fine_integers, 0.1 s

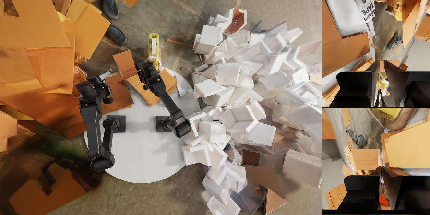R 362 24 212, 55 48 -68, -61 -32 -72, 2. L 268 231 210, 74 -2 -67, 65 26 71, 14. Camera 71 -11 867, 9 -19 -98, 1 -98 19
36219,2383,21208,-20458,11457,-3454,152,26788,23106,21019,14576,18929,6263,1438

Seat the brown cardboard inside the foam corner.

36527,2350,21347,-20480,11565,-3507,0,28668,23521,23213,17402,17783,6710,917
